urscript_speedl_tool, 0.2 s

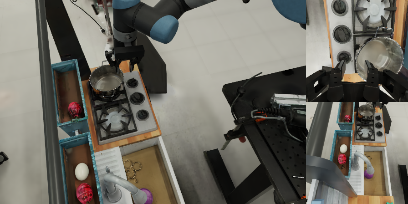R -105 702 608, -11 99 -3, -96 -11 -25, 38. Camera 952, 0 84 55, 100 0 0

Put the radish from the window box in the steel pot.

speedl(in_tool([0.090, -0.047, -0.140, -0.07, -0.10, -0.50]), a=5)
rq_move(26)
